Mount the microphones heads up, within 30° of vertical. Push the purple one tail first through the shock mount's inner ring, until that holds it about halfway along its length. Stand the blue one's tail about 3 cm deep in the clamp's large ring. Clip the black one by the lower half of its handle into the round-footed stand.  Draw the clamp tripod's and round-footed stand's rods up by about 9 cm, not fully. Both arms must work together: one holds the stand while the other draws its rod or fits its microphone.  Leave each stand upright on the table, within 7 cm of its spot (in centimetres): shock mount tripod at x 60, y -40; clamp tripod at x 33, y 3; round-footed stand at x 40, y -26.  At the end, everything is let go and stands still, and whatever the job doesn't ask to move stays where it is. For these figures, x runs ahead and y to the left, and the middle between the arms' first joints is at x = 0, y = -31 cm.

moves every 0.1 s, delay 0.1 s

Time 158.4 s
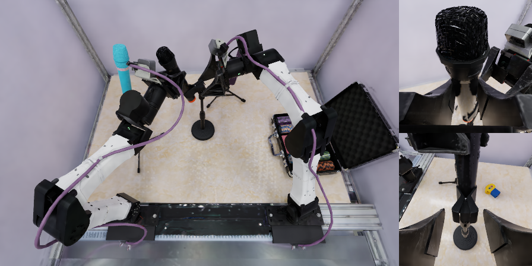C561 R494639372404521484484502599067 L479620375545476586584479451037

R496490501504498503518 L500499500501500499535
R496487500505498504509 L500499500501500499535
R496486500505498504500 L500499500501500500529
R495485500505498505500
R495486500505498505500 L500504498
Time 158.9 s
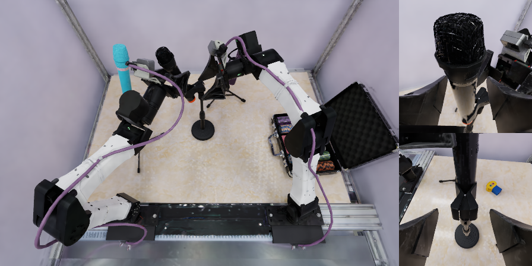C561 R494640372404522484484504599085 L478619375544474586584479450071

R495486499505498504500 L499504497
R500487498503497504500 L494505489
R505488497502497503500 L490506481
R515489500502498503500 L486509473
R522494502 L486518472496500502500
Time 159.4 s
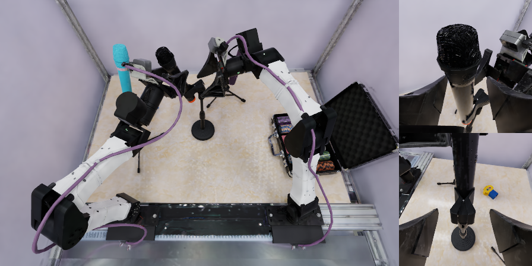C561 R494636373403519484483499599085 L477615372544470585584480450071

R523499502 L490527481494500504500
R524500504 L495534490491500505500
R522501501 L499537497490500506500
R519502499497498499500 L500538500490500506500
R517502499497498500500 L500536500491500505500
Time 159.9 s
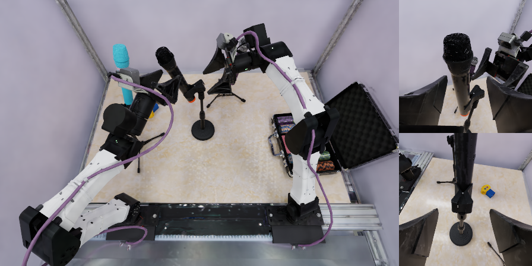C561 R500634374403518484483496598085 L473612364543467584584480449071

R516503498497499500500 L499533499492500505500
R514505496496499500500 L500531499492500505500
R513502497497499500500 L500530500492500504500
R513500498 L501530501492500504500
R513500499 L502531503492500505500
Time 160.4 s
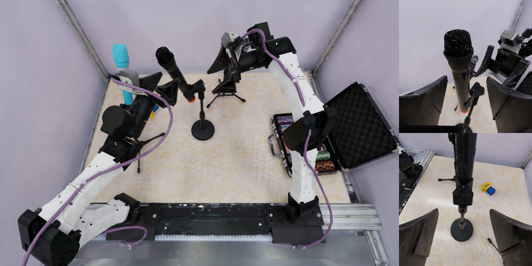C561 R503634375403519483482496598085 L472613363543467584584480449071

R512503498497500500500 L502531503492500505500
R510503497496500500500 L502531503492500505500
R507502497497499501500 L501528503493500504500
R506502497497499501500 L501517502496500503500
R506501498 L500507500
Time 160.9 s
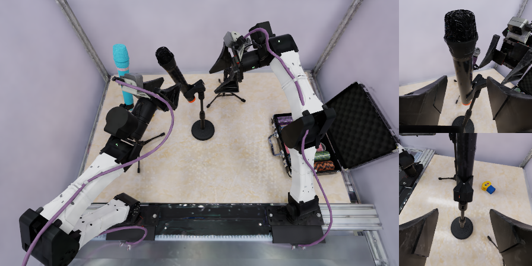C561 R505634375404520483482497598085 L473621363544475586584479451071

R506501499
R505501500 L500498499
R503500500 L500498500
L500497499
L500497499
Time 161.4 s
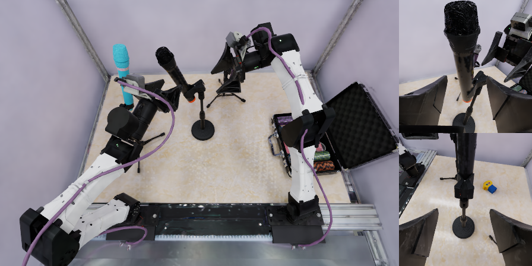C561 R507635375403519482482499598085 L473622363544476586585480451071

L500497499
L500498500
L501498500
L501498499
L501498500
L500498500
L500498500
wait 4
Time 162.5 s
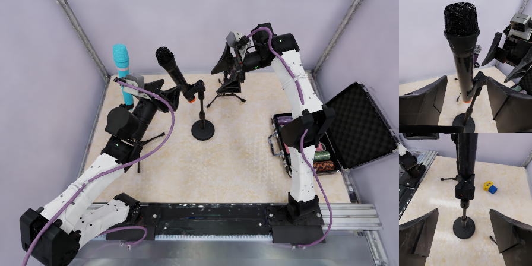C561 R507634374403518482481499598085 L472621363544475586585480451071

hold
hold
hold
hold
hold
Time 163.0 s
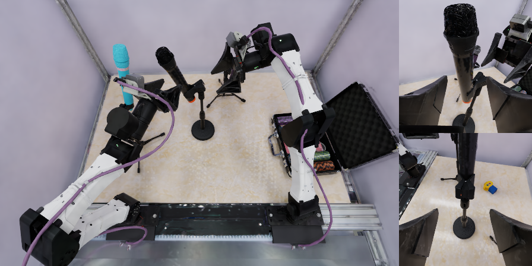C561 R507634374403518482481499598085 L473621363545475586585480450071

hold
hold
hold
hold
hold
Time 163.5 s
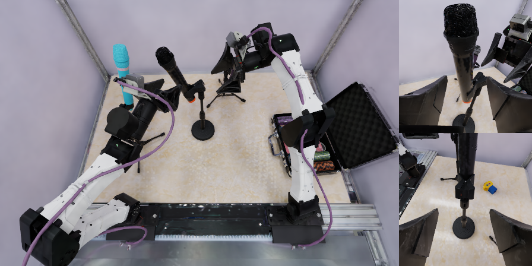C561 R507634374403518482481499598085 L473621363545475586585480450071

hold
hold
hold
